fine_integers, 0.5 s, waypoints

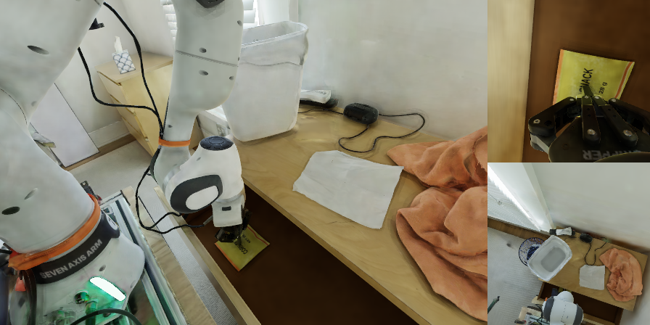R 282 11 -183, -5 0 -100, 98 17 -5, 0. Camera 120 -385 423, 40 68 -61, 79 -60 -15
28163,1118,-18333,-19964,-23762,428,45

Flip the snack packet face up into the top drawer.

27907,1221,-19865,-19857,-23755,509,54
